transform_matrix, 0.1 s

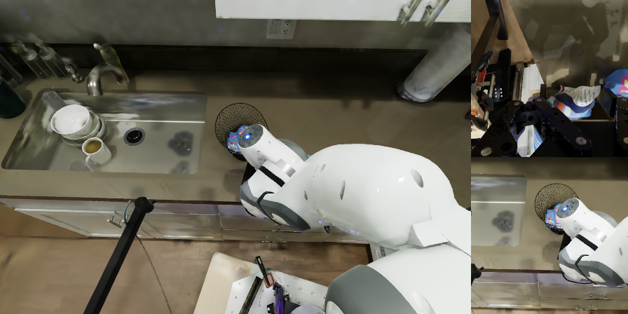R 374 137 20, 6 -45 -89, 100 1 6, 65. Camera 41 236 813, 45 14 -88, 29 -96 0
matrix: 0.018 0.998 0.060 0.374 0.892 0.011 -0.453 0.137 -0.453 0.062 -0.890 0.020; gripper: 0.065

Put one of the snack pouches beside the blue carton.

matrix: 0.001 0.997 0.080 0.377 0.896 0.035 -0.442 0.135 -0.443 0.072 -0.893 0.022; gripper: 0.079
